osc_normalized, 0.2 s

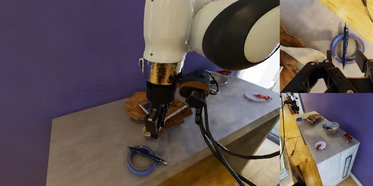R 374 577 139, -1 2 -100, -54 84 2, 47. Camera 152 761 446, 74 -42 -53, -51 -86 -2

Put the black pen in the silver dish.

[0.003, 0.053, -0.068, 0.000, 0.000, 0.000, -0.08]
